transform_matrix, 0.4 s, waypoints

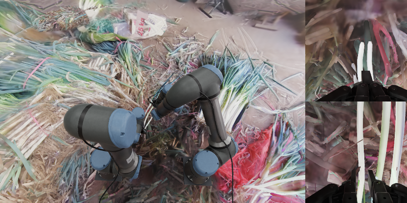R 509 -11 94, 10 25 -96, 36 89 27, 20. L 254 121 155, 4 9 -100, 40 91 10, 1. Camera -196 -19 1244, 55 4 -83, 5 -100 -1
right matrix: -0.926 0.364 0.103 0.509 0.378 0.893 0.246 -0.011 -0.003 0.267 -0.964 0.094; gripper: 0.020
left matrix: -0.915 0.402 0.037 0.254 0.403 0.910 0.091 0.121 0.003 0.098 -0.995 0.155; gripper: 0.001

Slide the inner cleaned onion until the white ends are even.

right matrix: -0.925 0.367 0.095 0.514 0.379 0.899 0.219 -0.002 -0.005 0.238 -0.971 0.065; gripper: 0.019
left matrix: -0.915 0.402 0.037 0.254 0.403 0.911 0.090 0.121 0.003 0.097 -0.995 0.155; gripper: 0.000
